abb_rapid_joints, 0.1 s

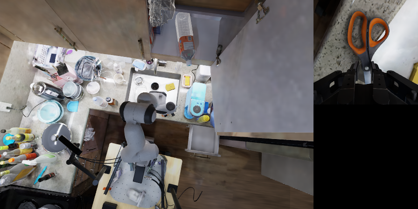R joints 20 37 -28 -140 80 168 106, 391 -169 29, 6 -8 -99, 80 61 0, 22. Camera 162 -82 1532, 17 4 -99, 21 -98 0
MoveAbsJ [19.9,36.8,-27.7,-140.4,80.0,168.2,105.9], vmax, fine, tool0;
g_MoveTo 21.6;

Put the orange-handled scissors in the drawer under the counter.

MoveAbsJ [26.9,24.6,-38.0,-149.6,66.2,166.9,113.9], vmax, fine, tool0;
g_MoveTo 0.3;
